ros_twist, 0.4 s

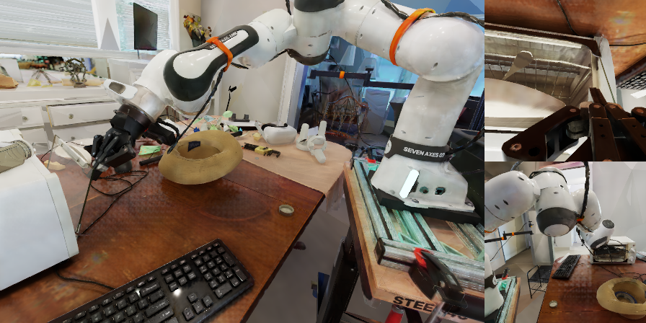R 690 320 161, 20 69 -70, -97 25 -3, 0. Camera 264 665 421, 24 -88 -41, -95 -30 8

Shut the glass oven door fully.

twist: {linear: {x: 0.023, y: 0.054, z: 0.004}, angular: {x: 0.00, y: 0.01, z: 0.00}}
gripper: {position: 0.000}
